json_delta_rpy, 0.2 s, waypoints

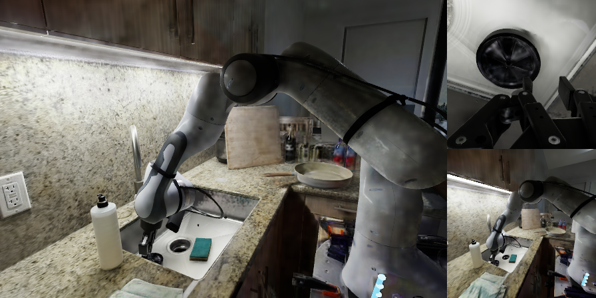R 666 48 -70, 20 9 -98, -41 91 0, 34. Camera 125 546 476, 42 -87 -25, -90 -43 -2

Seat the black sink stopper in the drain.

{"arm": {"position": {"x": 4.3, "y": -1.1, "z": -33.5}, "rotation": {"roll": 0.0, "pitch": -0.5, "yaw": -0.1}, "grip": 0.40}}
